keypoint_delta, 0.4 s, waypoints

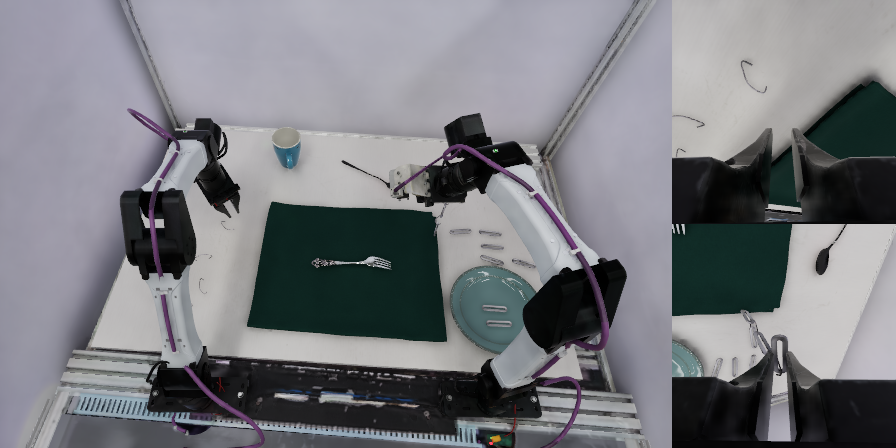R 231 709 543, -31 87 38, -8 -43 90, 12. L -257 851 597, 3 99 16, 83 -11 55, 19. Camera 930, 1 84 55, 100 -1 0

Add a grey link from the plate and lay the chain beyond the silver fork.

R506509510527506495520515482 L479531515497507469493499455
